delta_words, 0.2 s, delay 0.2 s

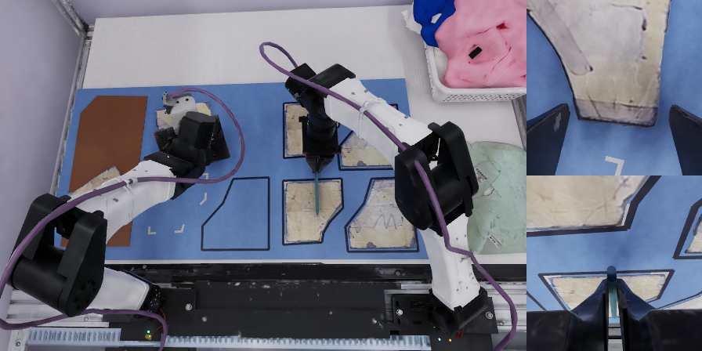R 68 815 308, -3 100 -8, 100 3 -1, 6. L -209 817 357, -18 72 67, 96 0 26, 88. Camera 849, -6 94 33, 100 7 0

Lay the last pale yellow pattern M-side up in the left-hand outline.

R right 4 up 3 tipnear 1 tipright 1 close 6 L near 1 tipaway 0 open 1
